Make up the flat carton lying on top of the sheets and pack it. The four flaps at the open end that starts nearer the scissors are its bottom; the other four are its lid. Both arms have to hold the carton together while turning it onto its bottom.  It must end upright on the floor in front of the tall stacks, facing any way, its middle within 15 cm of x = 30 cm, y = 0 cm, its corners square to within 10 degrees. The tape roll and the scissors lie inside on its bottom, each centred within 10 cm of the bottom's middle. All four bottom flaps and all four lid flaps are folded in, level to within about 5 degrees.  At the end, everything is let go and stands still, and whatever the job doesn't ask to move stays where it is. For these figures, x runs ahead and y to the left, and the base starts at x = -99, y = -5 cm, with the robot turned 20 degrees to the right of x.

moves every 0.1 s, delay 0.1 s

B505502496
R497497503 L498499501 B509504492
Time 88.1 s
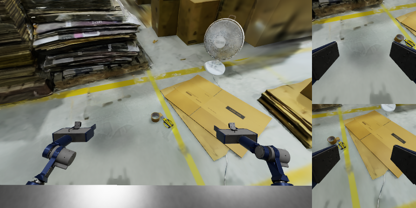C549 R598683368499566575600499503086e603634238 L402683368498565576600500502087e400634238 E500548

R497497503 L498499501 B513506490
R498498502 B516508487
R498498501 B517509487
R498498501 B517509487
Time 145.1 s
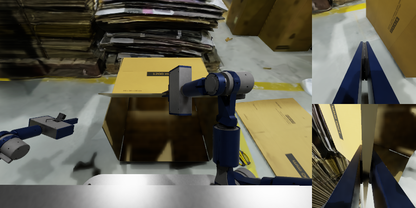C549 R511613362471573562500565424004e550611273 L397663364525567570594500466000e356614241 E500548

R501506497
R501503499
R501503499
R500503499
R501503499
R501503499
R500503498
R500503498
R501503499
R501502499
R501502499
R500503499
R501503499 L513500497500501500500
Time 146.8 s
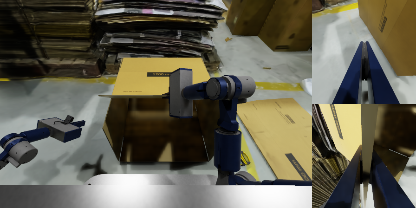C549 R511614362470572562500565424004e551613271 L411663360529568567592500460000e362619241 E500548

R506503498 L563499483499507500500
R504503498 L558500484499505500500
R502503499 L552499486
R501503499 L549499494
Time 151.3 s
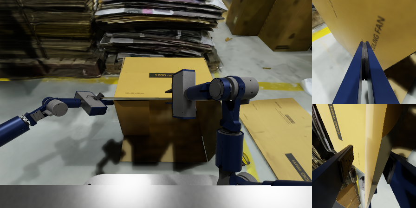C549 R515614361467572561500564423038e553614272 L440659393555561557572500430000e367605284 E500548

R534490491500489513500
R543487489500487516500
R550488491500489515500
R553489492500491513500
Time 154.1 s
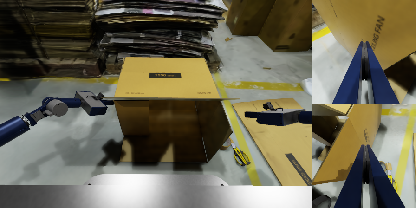C549 R604644357462570561591517538000e621629253 L440659393555561557572500430000e367605284 E500548

R473556490506492489500
R471550490506493490500
R464529488504496494500
R458508487
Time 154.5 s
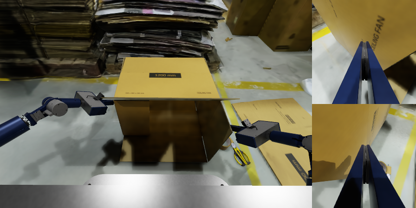C549 R592664352466571562588500548000e610633238 L440659393555561557572500430000e367605284 E500548

R454501495
R455500503
R454501509
R456500514
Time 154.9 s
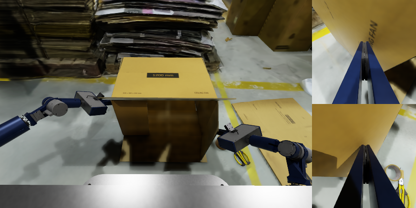C549 R574664351466570562588500548000e600635236 L440659393555561557572500430000e367605284 E500548

R459499522501500501500
R463499529503500502500
R468498535504500502500
R473499536504500502500
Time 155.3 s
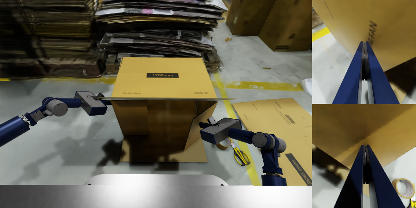C549 R558664362465568565588500548000e589635244 L440659393555561557572500430000e367605284 E500548

R480499532504500502500
R487499526503500502500
R492499523
R494499521502500501500
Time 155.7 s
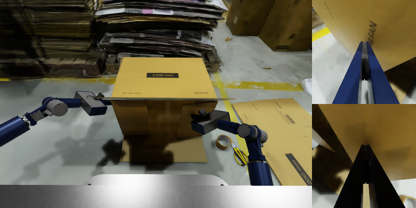C549 R550664376463564568588500547000e585633253 L440659393555561557572500430000e367605284 E500548

R496499512
R499500503
hold
hold
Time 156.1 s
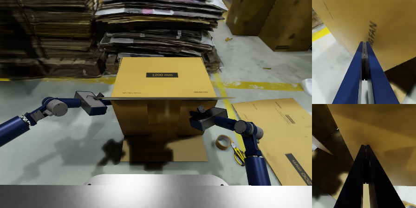C549 R550664379463563569588500547000e585632255 L440659393555561557572500430000e366604284 E500548

R511501498 L486501499
R524502495501499500500 L473501498
R542505492 L466490495
R553507489500499501500 L465478492499499500500
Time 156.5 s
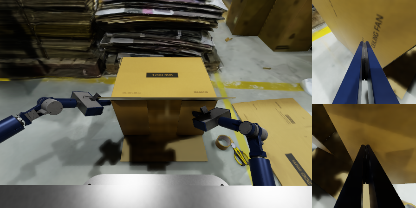C549 R556664378462561569588500548000e590633254 L434658392556561556571500430000e363602283 E500548

R560507488501499501500 L479459487498499501500
R562507488501499500500 L494444483498499502500
R559502489 L499438483499500503500
R555496492 L498438483
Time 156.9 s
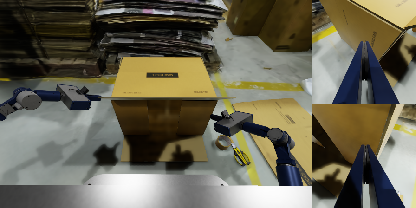C549 R584665373460560570587500549000e609633250 L428637384554564554572498431000e352592279 E500548

R543482499499502500500 L500439483499500502500
R533469505497505499500 L503441483499500503500
R521454512496507498500 L519456486
R515444517496508497500 L533471487500500501500
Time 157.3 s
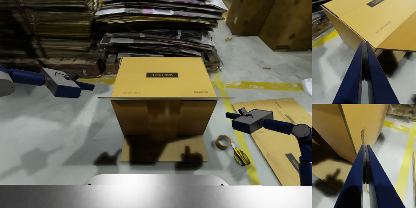C549 R598653374465563569590502543000e618629255 L430612379552566555573500431000e350585283 E500548

R509442520496508497500 L549487488
R506446520496509497500 L559498490
R498455522497509498500 L545509476
R491463524497509498500 L526518463
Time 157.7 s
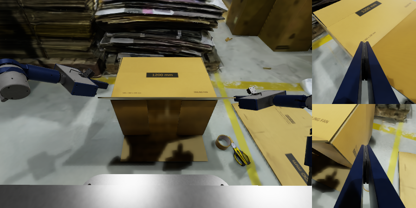C549 R601631383477568569595500531000e619622273 L452610371553566554572500430000e357590287 E500548

R483475525497509498540 L510534458
R474482527498510499540 L502545458
R464493528498510500528 L500556467
R456501530498510499508 L500561476
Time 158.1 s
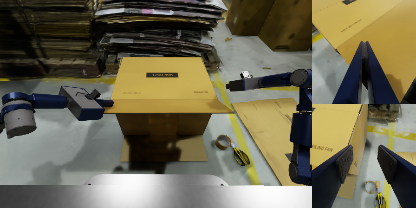C549 R593624393487571569598500518042e611616286 L454624357552566554572500431000e358601279 E500548

R452508530498510499500 L500564490
R451511529499509500500 L500566501
R461510523499507500500 L500562516
R471507517500505500500 L499557528
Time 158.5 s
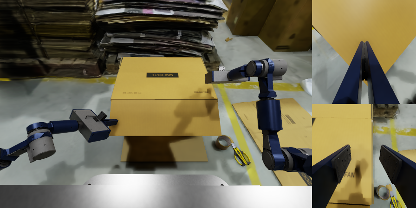C549 R572628405498574568600500503047e593610295 L454656355551567553572500431000e361612267 E500548

R485503508 L498546537
R495501502 L500536543
L501521538
L500511533
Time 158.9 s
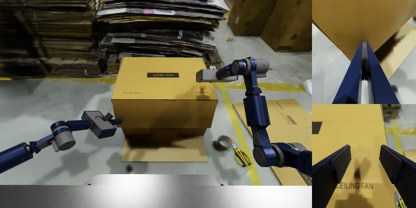C549 R567629408499573568600501500047e587608296 L452671370551567554572500431000e366613272 E500548

L489499517
L475491503
L459483496
L450476493
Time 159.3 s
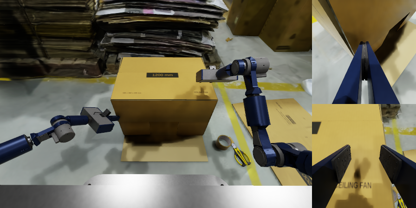C549 R567629408499573568600501500047e587608296 L446671374552567553572499431000e363608276 E500548

L458465502500495500500
L471458512499491500500e486486496
L484449521500490501500
L492443528500488501500
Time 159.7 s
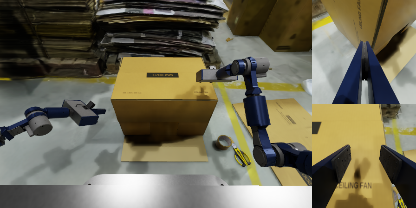C549 R567629408499573568600501500047e587608296 L430653378545568557579499439000e354599276 E500548

L497445531501486500500
L497450532500485500500
L499462532499482501540
L502471534498479501540
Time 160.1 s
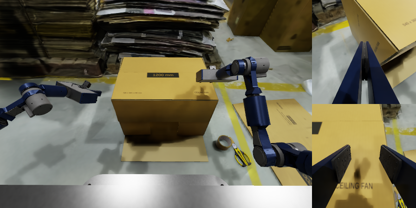C549 R567629408499573568600501500047e587608296 L428630392530568567592499460018e363597286 E500548

L504484534497477501529
L505494533496475501508
L506498527497479501500
L506498522498485501500e543497520
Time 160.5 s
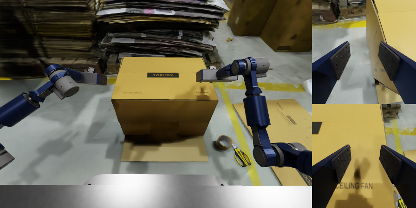C549 R567629408499573568600501500047e587608296 L430628405505572569600498494047e380597299 E500548

L503499511499492501500
L503498503
hold
hold
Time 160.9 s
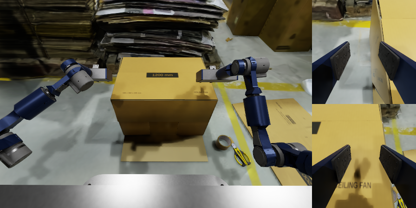C549 R567629408499573568600501500047e587608297 L431629408500573568600500500047e389597303 E500548

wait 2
B504499500
B509497500
B514496500
B517495501
B518495501
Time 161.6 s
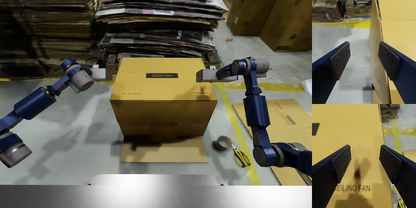C549 R567629408499573568600501500047e587608296 L431628408500573568600500500047e388597303 E500548

B518495500
B518495500
B518496500
B518496501
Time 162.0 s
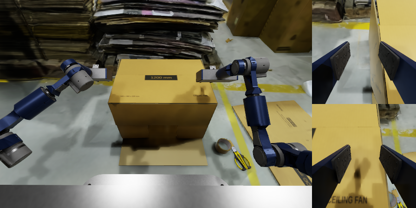C549 R567629408499573568600501500047e587608296 L431628408500573568600500500047e388597303 E500548

B518496501
B518495501
B519495500
B519495500
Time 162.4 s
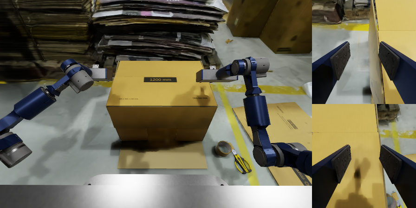C549 R567629408499573568600501500047e587608296 L431628408500573568600500500047e389597303 E500548

B519495500
B518496500
B518496500
B518496501
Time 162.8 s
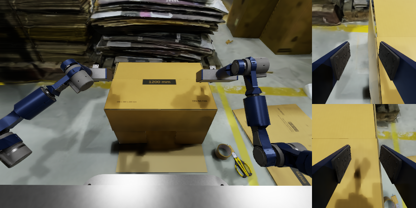C549 R567629408499573568600501500047e587608296 L431628408500573568600500500047e389597303 E500548

B518495501
B519495500
B519495500
B519495501
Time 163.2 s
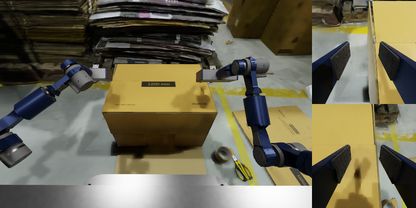C549 R567629408499573568600501500047e587608296 L431628408500573568600500500047e388597303 E500548

B518496501
B518496500
B518496500
B518495501
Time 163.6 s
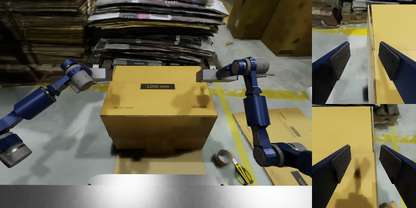C549 R567629408499573568600501500047e587608296 L431628408500573568600500500047e389597303 E500548

B518495501
B518495501
B519495500
B519496500
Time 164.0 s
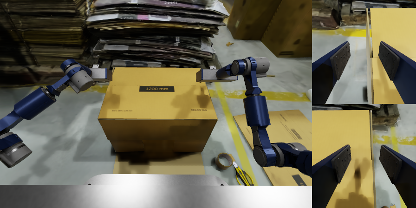C549 R567629408499573568600501500047e587608296 L431628408500573568600500500047e389597303 E500548

B519496501
B518496501
B518495501
B518495500
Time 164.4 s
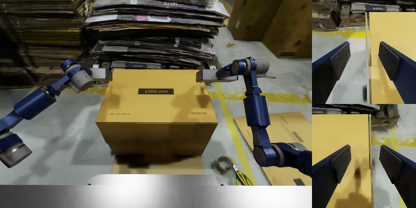C549 R567629408499573568600501500047e587608296 L431628408500573568600500500047e389597303 E500548

B518495500
B519495501
B519496501
B519496500
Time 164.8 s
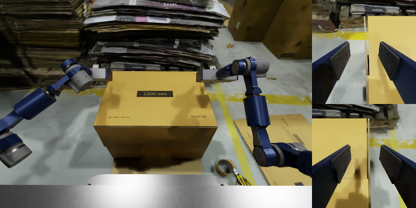C549 R567629408499573568600501500047e587608296 L431628408500573568600500500047e389597303 E500548

B518496500
B518495500
B513496501
B509498501
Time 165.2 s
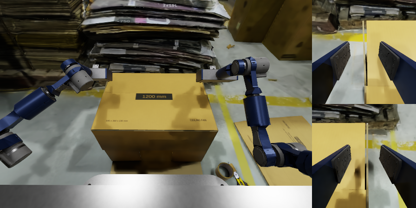C549 R567629408499573568600501500047e587608296 L431628408500573568600500500047e388597303 E500548

hold
hold
hold
hold
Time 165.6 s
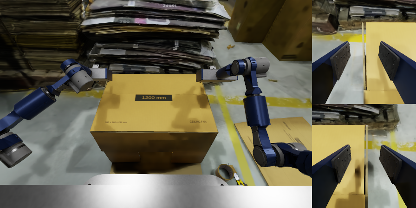C549 R567629408499573568600501500047e587608297 L431628408500573568600500500047e389597303 E500548

hold
R500508506 L500509506
R500517514499500499500 L501517513
R500521517 L502521516
R500521518 L502521517
R500518516 L501518515
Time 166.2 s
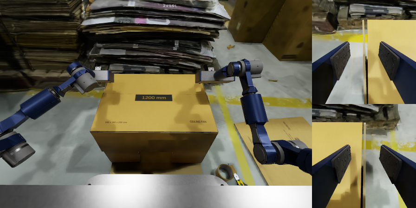C549 R569637414501574567600499500047e587606298 L430637414499574568600500501047e392597304 E500548

R499514513 L501514513
R499513512 L501513513
R500513512 L501513513
R500513513 L501512512
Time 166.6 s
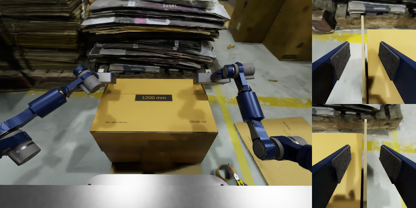C549 R569644420501574567600499500047e586603300 L431643419499574568600500501047e396596305 E500548

R500513513 L501512512
R500512512 L501512512
R500511511 L501511511
R500506506500499500460 L500506506500501499460
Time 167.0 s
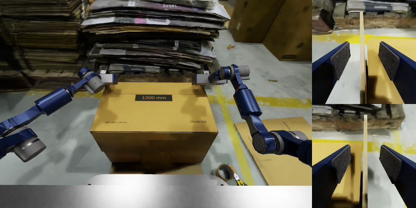C549 R569649425501574567600499500047e585600303 L431649424499574568600500501047e399595307 E500548

R500501502500499500460 L501501502500501499460
R500500500500500500476 L501500500500500500475
R500500500500500500491 L500500500500500500491
hold
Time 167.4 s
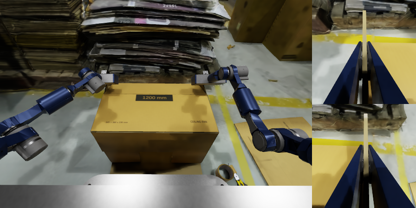C549 R569649426500574567600498502004e585599303 L431649425501574568600498501004e400594307 E500548

hold
hold
hold
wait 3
R500491497502501500497 L500491497501500500497
